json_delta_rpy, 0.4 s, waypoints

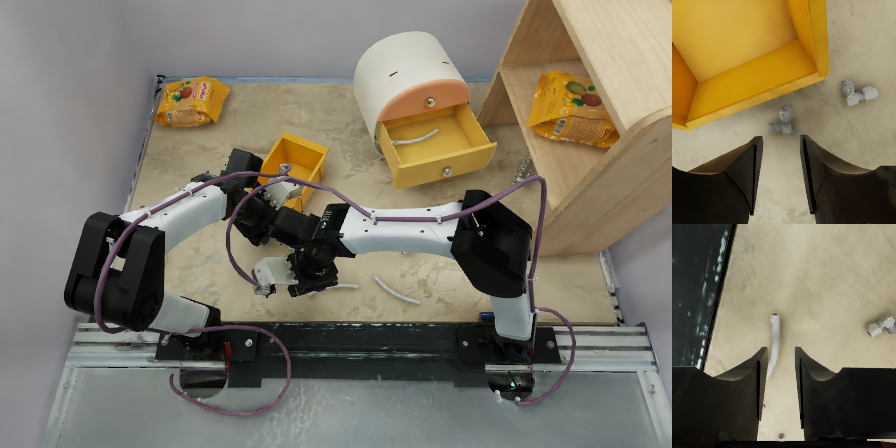R 122 87 44, -13 34 -93, 91 41 2, 26. L 246 214 35, 26 -26 -93, -74 -68 -2, 40. Camera -168 31 879, 46 1 -89, 1 -100 -1

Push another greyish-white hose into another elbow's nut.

{"right": {"position": {"x": -3.2, "y": -2.6, "z": -9.1}, "rotation": {"roll": -1.0, "pitch": 0.6, "yaw": -0.1}}}
